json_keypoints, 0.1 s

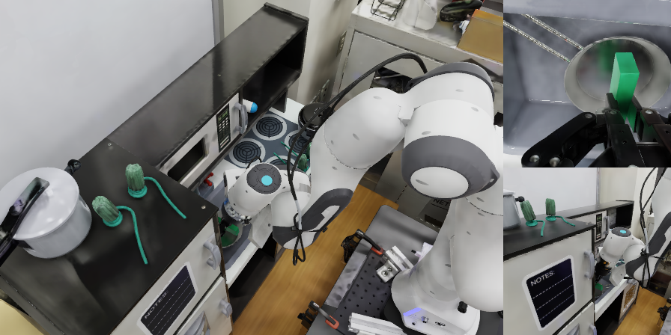R 549 114 -4, 36 -1 -93, 0 100 -1, 15. Camera 215 506 964, 31 -50 -81, -85 -53 0
{"arm": {"points": [506.6, 114.6, 108.1, 549.2, 96.5, -3.9, 549.1, 131.2, -4.2]}}

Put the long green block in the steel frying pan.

{"arm": {"points": [511.2, 117.4, 102.9, 554.5, 106.7, -9.0, 554.6, 126.7, -9.1]}}
